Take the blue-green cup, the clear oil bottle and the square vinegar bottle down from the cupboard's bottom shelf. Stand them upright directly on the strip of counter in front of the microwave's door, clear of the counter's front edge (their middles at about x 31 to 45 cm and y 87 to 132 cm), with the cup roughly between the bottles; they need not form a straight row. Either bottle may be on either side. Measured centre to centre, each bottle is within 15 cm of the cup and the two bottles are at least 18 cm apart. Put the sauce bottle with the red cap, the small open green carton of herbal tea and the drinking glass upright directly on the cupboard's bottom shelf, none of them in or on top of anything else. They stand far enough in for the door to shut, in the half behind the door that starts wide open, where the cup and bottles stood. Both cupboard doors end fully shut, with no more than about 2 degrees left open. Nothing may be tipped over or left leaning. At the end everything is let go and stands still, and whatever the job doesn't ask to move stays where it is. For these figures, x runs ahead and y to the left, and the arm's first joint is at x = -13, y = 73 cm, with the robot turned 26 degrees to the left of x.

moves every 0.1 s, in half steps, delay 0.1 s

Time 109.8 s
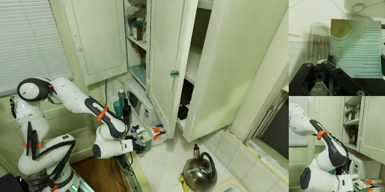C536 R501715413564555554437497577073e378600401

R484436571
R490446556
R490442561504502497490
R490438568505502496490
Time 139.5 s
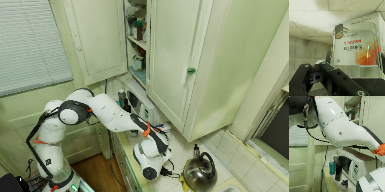C536 R529720411525552581405498531077e427604377

R369384515502496496490
R374380539502494496490
R388378564504494497490
R401378581504494497490
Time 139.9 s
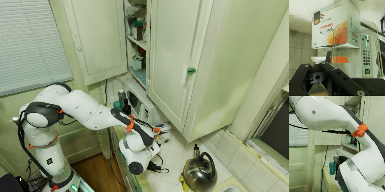C536 R513708413523552582404498528077e410595367

R421382598502494496490
R441388609502494496490
R458396616500494496490
R467402619499494497490
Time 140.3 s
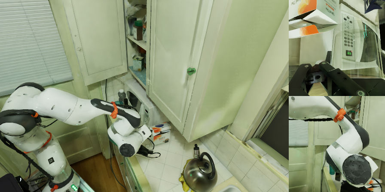C536 R501692428519551584403498523077e393591357

R477418606499494497490
R482430595
R491436584499498497490
R502450558
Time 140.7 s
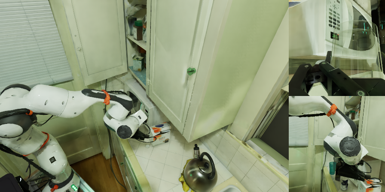C536 R494681445515551585402498519077e387591355

R505450562499500497490
R504448568500498496490
R502444581
R506452569
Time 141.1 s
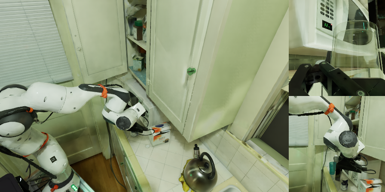C536 R491676453513551585401498517077e386591355

R504450573501498498490
R502446576
R502442585501498498490
R507454570
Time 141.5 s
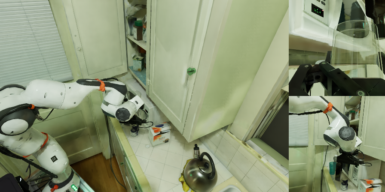C536 R488670463511551586401498514077e386591356

R507454575
R507454579499500497490
R506450590
R509460575
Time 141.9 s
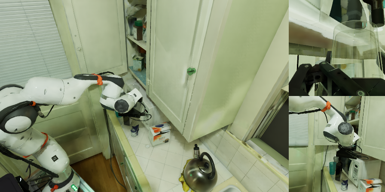C536 R485664472510550586401498513077e386591358

R511460581499500497490
R511460584
R510454594
R513464580
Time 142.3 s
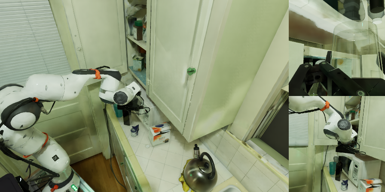C536 R482658481509550586401498512077e387591360

R512464586
R514464592
R514458601
R518466585
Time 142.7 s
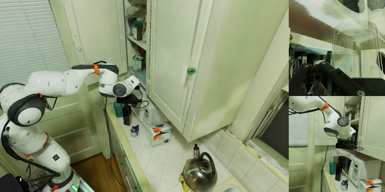C536 R480652492509550586401498512077e388591364

R519466590499506497490
R523468597499508497490
R521464607501510498490
R521472591501508498490
